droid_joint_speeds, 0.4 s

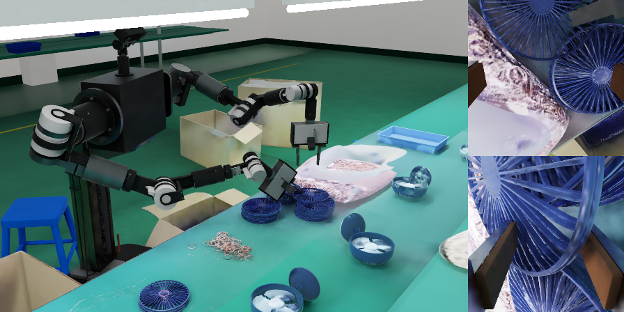R joints 153 -117 -110 -33 22 53 69, 650 164 55, 48 57 -66, -43 -50 -75, 37. L joints -160 -104 128 -44 -33 108 25, 680 221 178, 0 0 -100, -90 -44 0, 74. Camera 1029 -1616 879, -32 88 -34, 94 34 0

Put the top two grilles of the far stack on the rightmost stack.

[-0.06, 0.08, -0.14, -0.27, 0.20, -0.17, 0.03, 1.00, 0.00, 0.00, 0.00, 0.00, 0.00, 0.00, 0.00, 0.00]
